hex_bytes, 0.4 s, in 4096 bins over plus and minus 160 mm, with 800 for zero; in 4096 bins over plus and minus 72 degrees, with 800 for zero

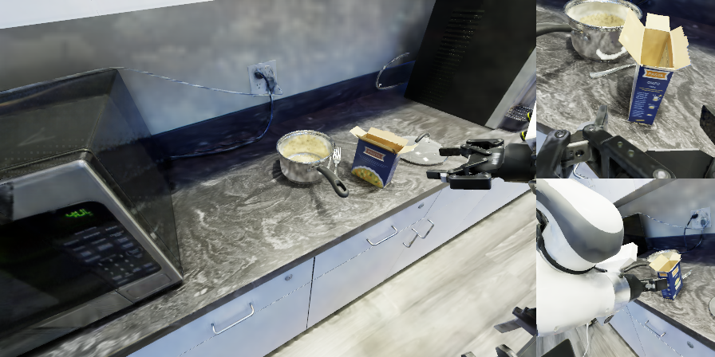R 357 345 398, -63 44 64, 67 -9 73, 88. Camera 474, -6 67 74, 100 9 0

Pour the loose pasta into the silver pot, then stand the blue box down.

7D381B88C7B680487F000
